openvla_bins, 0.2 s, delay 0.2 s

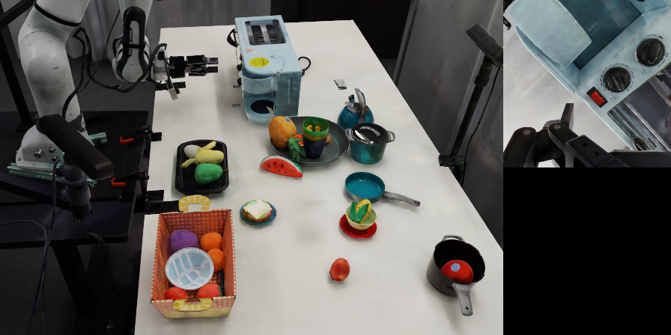R -113 -349 1675, 99 -6 8, -8 11 99, 88. Camera 962, 0 -77 -64

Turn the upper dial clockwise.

128 128 128 128 128 128 255
